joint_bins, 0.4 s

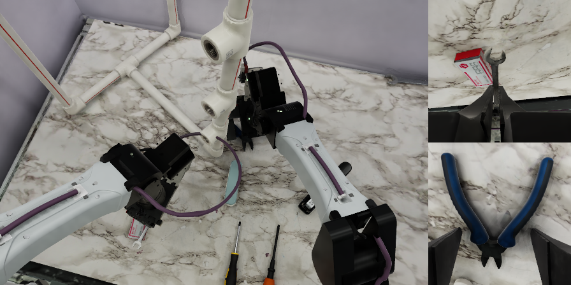R joints 30 144 125 -38 -2 5, 505 -6 22, 44 30 -85, 44 -90 -8, 88. L joints -31 98 66 -59 1 -19, 218 160 56, -2 0 -100, -21 -98 0, 7. Camera 150 5 746, 37 8 -92, 22 -97 1

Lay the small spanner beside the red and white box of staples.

128 127 123 133 128 130 255 107 126 111 142 126 86 0
